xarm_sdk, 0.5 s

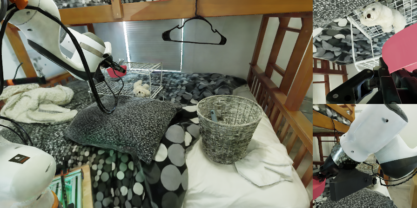R 400 522 367, 67 39 -63, -35 92 20, 8. Camera 247 -357 623, 32 81 -49, 92 -40 -5
arm.set_servo_cartesian([400.5, 521.8, 367.4, 162.6, 48.3, -172.3])
arm.set_gripper_position(78)

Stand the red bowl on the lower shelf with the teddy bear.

arm.set_servo_cartesian([371.6, 570.3, 307.5, 159.4, 47.8, -171.4])
arm.set_gripper_position(0)
